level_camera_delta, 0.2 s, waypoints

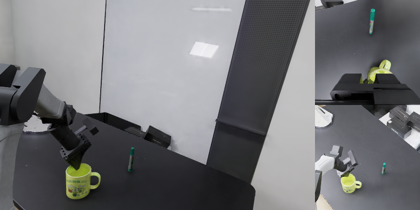R -250 476 645, 43 84 34, 60 1 -80, 5. Camera 559, 4 28 96, 99 -14 0

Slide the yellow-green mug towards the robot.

R500494501501500500528
